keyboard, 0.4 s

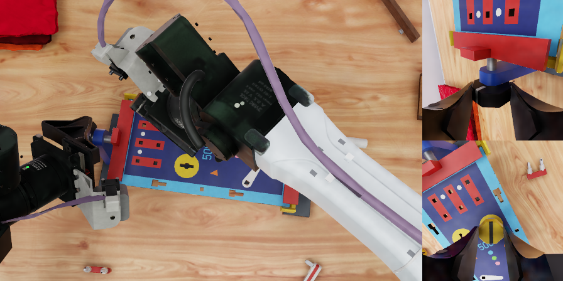R -38 607 177, -40 87 28, 57 0 82, 32. L -183 648 165, 57 61 55, -8 71 -70, 44. Camera 755, 0 97 24, 100 0 0

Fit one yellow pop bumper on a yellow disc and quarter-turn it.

R> d1 w1 e15 x32 L> x44
